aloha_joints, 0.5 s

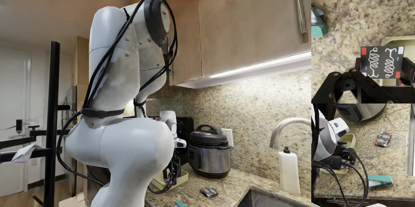R joints 32 -2 -1 -160 1 159 33, 327 199 58, 0 1 -100, 4 100 1, 64. Camera -100 -287 404, 59 80 6, 81 -59 -4
[0.564, -0.029, -0.024, -2.787, 0.018, 2.779, 0.573, 0.81]

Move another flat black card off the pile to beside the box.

[0.570, -0.003, -0.023, -2.773, -0.010, 2.785, 0.597, 0.69]
